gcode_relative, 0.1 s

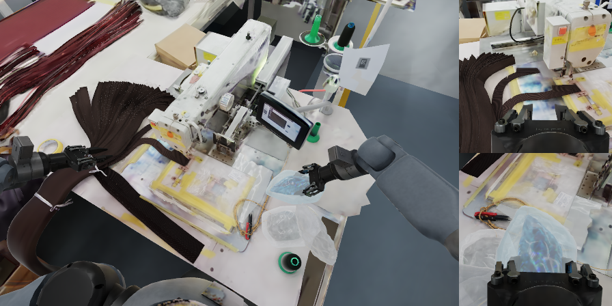R 504 -56 105, -22 50 -84, 92 40 0, 59. L 278 561 178, 75 -24 -61, -30 -95 1, 35. Camera 130 1 862, 44 24 -87, 47 -88 0

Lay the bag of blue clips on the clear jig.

T1 G91 G1 X-5.8 Y13.5 Z0.1 A0.2 B-0.1 C-0.5 S18.1
T2 G91 G1 X0.0 Y0.0 Z0.0 A0.0 B0.0 C0.0 S36.1
